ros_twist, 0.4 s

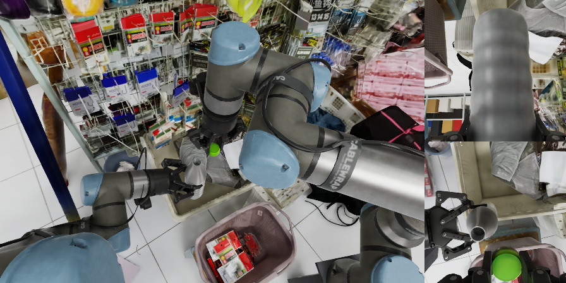R 373 14 699, 0 0 -100, 17 -98 0, 32. L 373 54 517, 19 -86 -47, 98 22 0, 60. Camera 65 124 1239, 51 -17 -84, -17 -98 9

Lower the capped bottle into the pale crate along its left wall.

right_twist: {linear: {x: 0.000, y: 0.000, z: 0.000}, angular: {x: 0.00, y: 0.00, z: 0.00}}
right_gripper: {position: 0.000}
left_twist: {linear: {x: 0.000, y: -0.070, z: -0.017}, angular: {x: 0.00, y: 0.00, z: 0.06}}
left_gripper: {position: 0.019}
